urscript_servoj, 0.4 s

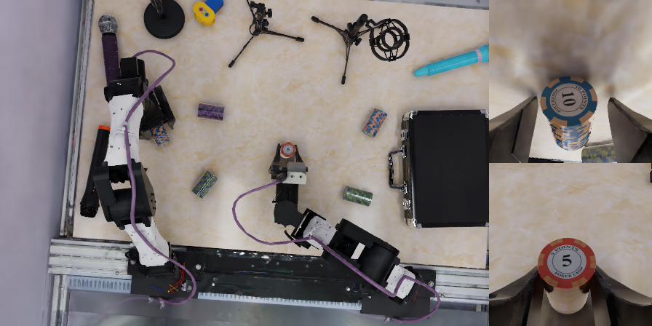R joints 63 125 45 73 62 6, 326 10 41, 100 2 -8, 2 -100 0, 39. L joints 11 124 93 -64 2 -18, 353 358 16, -9 -5 -99, 48 -88 0, 67. Camera 217 116 1281, 5 0 -100, 7 -100 0
servoj([1.0959, 2.1891, 0.7941, 1.2730, 1.0764, 0.0962]) # right
rq_move(146) # right
servoj([0.1884, 2.1620, 1.6216, -1.1115, 0.0344, -0.3186]) # left
rq_move(65) # left

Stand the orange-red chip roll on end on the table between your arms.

servoj([1.0862, 2.2042, 0.8129, 1.2810, 1.0889, 0.0745]) # right
rq_move(178) # right
rq_move(67) # left
